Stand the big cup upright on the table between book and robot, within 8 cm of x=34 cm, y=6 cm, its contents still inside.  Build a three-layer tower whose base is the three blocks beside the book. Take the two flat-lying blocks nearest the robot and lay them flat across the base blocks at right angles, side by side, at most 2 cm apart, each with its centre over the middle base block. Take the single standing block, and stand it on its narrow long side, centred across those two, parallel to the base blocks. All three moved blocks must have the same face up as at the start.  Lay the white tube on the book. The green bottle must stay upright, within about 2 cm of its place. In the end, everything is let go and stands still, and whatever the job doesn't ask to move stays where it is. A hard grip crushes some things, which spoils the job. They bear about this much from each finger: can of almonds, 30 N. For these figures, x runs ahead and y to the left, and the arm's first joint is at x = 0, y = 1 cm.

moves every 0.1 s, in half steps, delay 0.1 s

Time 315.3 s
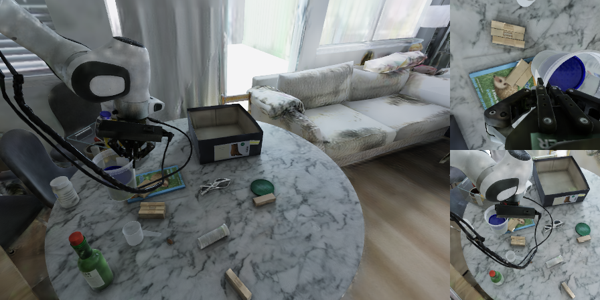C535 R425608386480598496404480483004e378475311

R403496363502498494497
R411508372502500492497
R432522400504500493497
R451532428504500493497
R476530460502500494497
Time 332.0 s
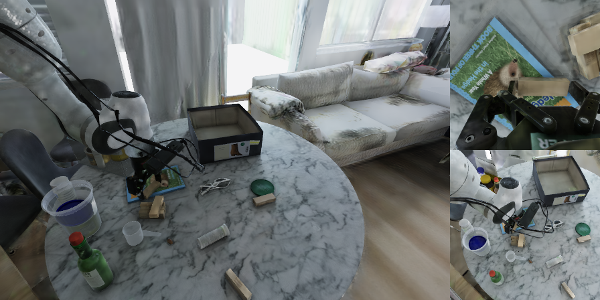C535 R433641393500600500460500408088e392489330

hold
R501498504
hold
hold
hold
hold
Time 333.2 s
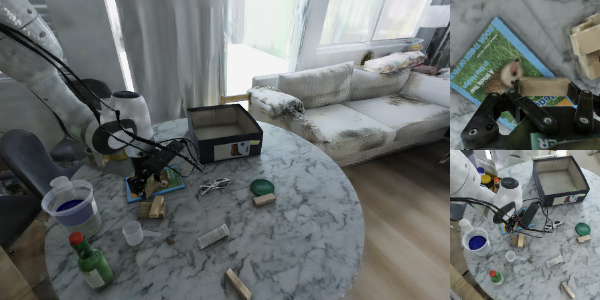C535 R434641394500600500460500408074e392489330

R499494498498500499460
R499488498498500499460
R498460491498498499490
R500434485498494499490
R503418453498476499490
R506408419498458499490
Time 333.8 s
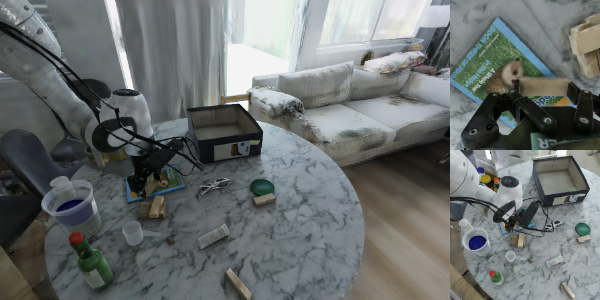C535 R434638394500600500463500407074e391487327

R508428382498444499490
R504448358498436499490
R497478377498446499490
R491498404500458500490
R488514445502474499490
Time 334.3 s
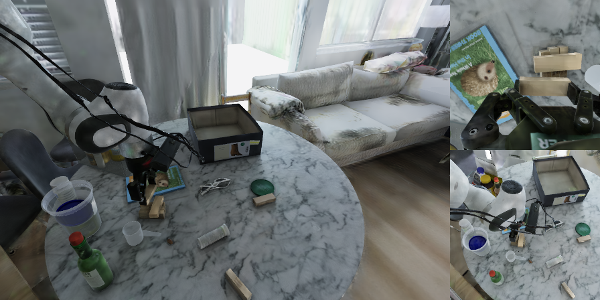C535 R437631377499600499491499400074e388481318

R487526472502484499490
R489526489502490499490
R493528496502494499490
R497522497
R499516498
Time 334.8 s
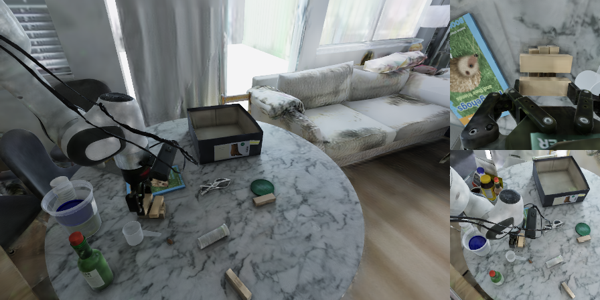C535 R436635372499600499499499400074e389481317

R501508498
hold
hold
hold
hold
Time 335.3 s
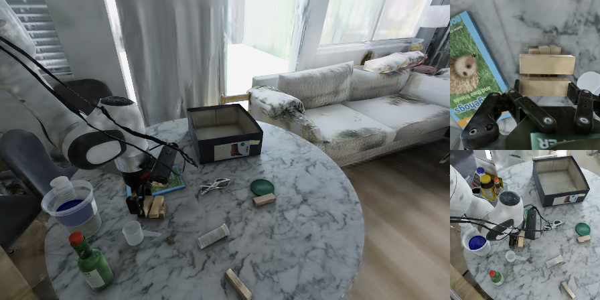C535 R436637372499600500500500400074e390482318

hold
R497500495
R497500495
hold
hold
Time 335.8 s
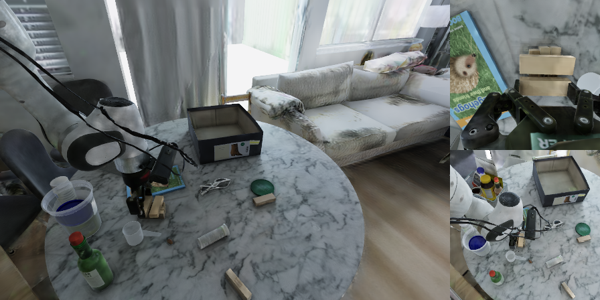C535 R436637372499600500501500400074e391482318

hold
hold
hold
R500498500498500499515
R500496500498500499515
R498496499498502499515
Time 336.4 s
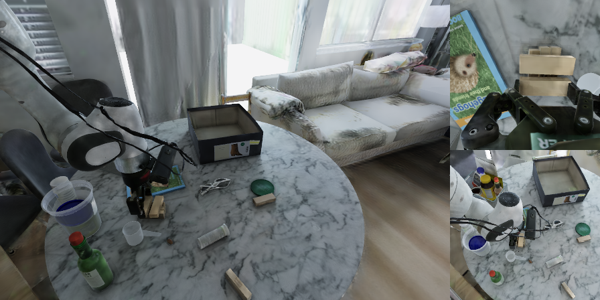C535 R436637372500600500502500400080e391482318

R498496499500502500508
R498496499
R500496500
hold
hold
hold
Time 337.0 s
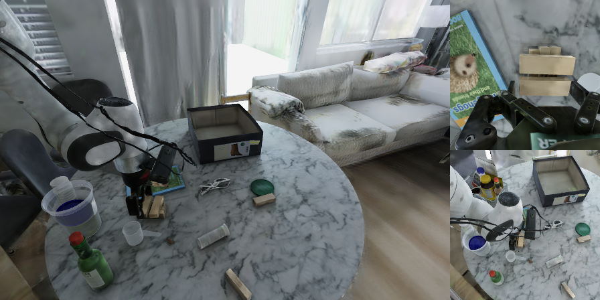C535 R436637372500600500501500400088e391482318

hold
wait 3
R498494499
R498488499
R501462498
R503438497500502500500
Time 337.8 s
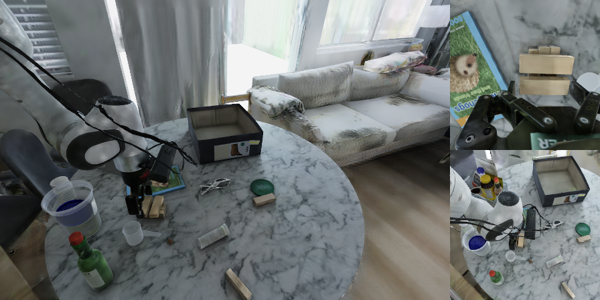C535 R436636372500600500501500400088e390481317

R522426479500510500500
R544422462500518500500
R577442432500530500460
R603466412500540500460
R619488398502546501460
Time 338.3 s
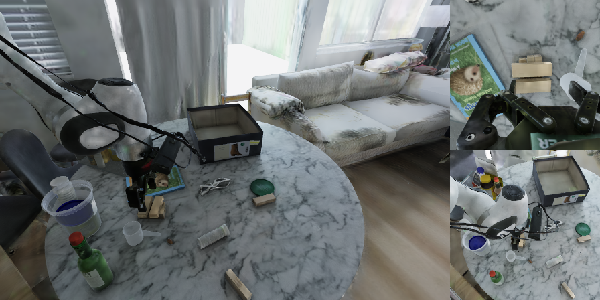C535 R443624366500600499492499400080e385477309

R629502394501548502467
R633506400501550502478
R640508406499550502488
R643514409499550502500
R647518410499550504500
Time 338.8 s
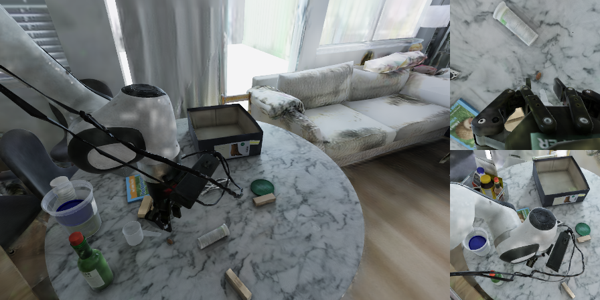C535 R466621344501600500461500408042e389477304

R650524408501550504500
R652528407499550504500
R649544410499548502500
R646558416499546502500
R621572438499536502500
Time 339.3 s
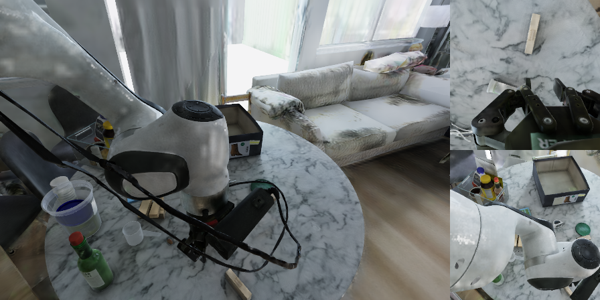C535 R492622322501600500432501427042e402482303

R598578454499528504500
R566574479499518504500
R545566496501510502500
R529550506
R525536509
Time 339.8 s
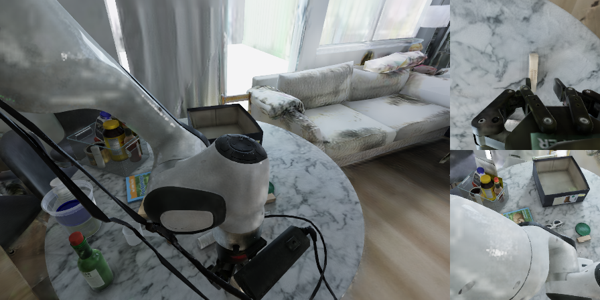C535 R502630316500600499424499436042e412489305

R523526508
R521522508
R519520507
R519522507
R517520505
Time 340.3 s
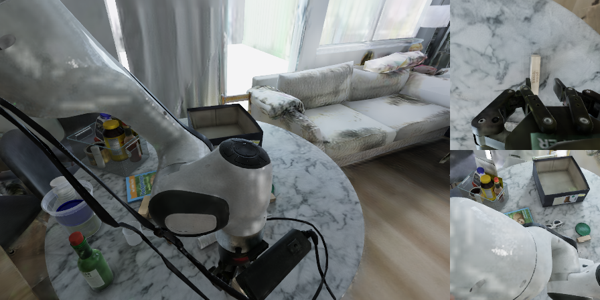C535 R503632316499600500423499436042e414491305

R513516504
R510510501
R504504499
hold
R498494499
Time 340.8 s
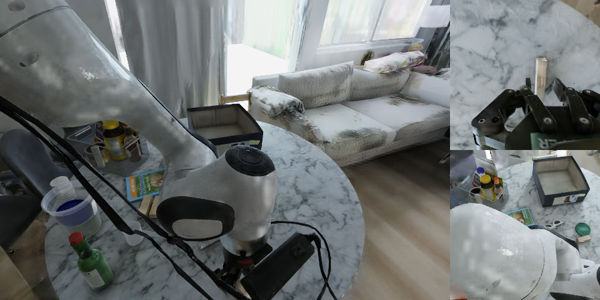C535 R505635316500600500422500437042e416493306

R498494501
R496494501
R496496501
R496496499
R496496499
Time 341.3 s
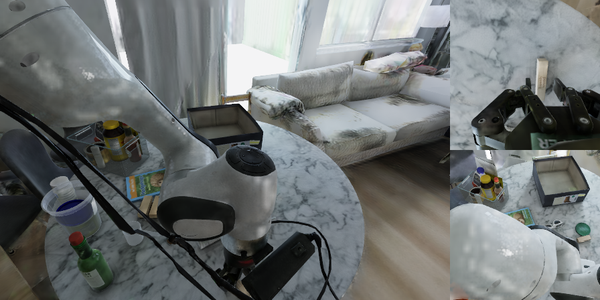C535 R505635317500600500423500436042e416493306

R496496499
R496496499
R494506500
R494514500
R494516500
R494522498
R496526499
R499530498
R501534498
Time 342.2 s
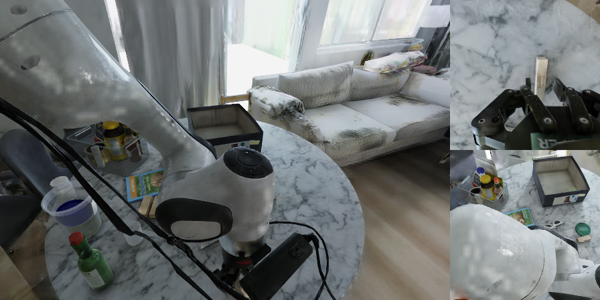C535 R504636317500600500423500436042e416494306

R501530498
R502526499
R502524499
R504520499
R504518499
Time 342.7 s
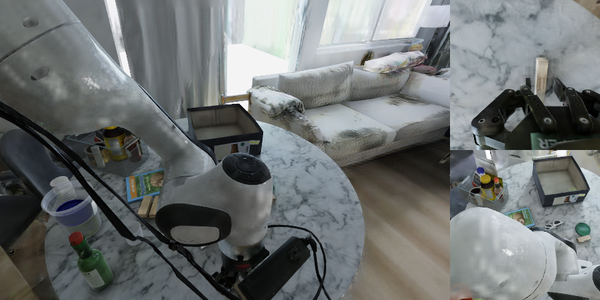C535 R504638317500600500423500436042e417495306

R504516499
R504514499
R504514499
R504514499
R504510499
R504506499
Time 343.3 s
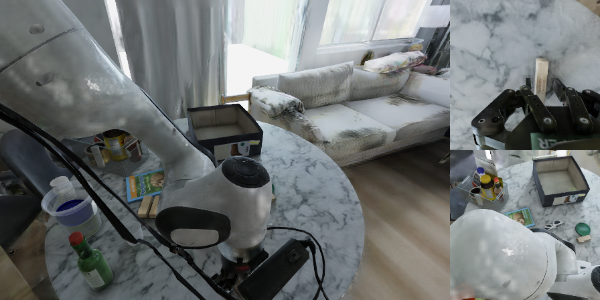C535 R504640317500600500423500436042e418496306

R506500502
R504498501
R502496501
R500498500
hold
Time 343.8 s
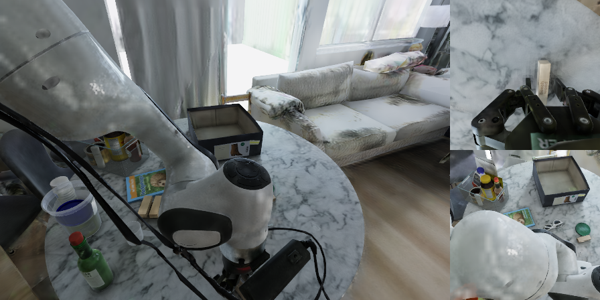C535 R505640317500600500423500436042e419496306

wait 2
R498500501499502502460
R498500501499502502460
R498500501499502502461
R498500501499502502472
R498500501499500502482
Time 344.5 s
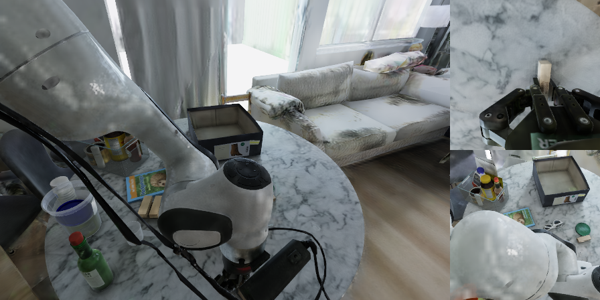C535 R505640317500600500423500436017e419496306

R498500499499500502484
R498492499498502501484
R500486500498502499484
R497456503498504499490
R493426504498508499490
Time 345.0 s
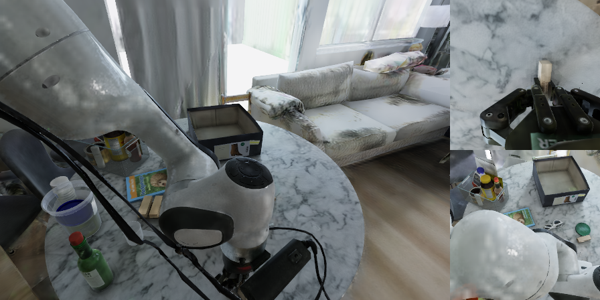C535 R505640317499600500423500436016e417495306

R469404521498528499490
R447388533498546499490
R415408553496568499490
R389434565496584501490
R373462569496594501490
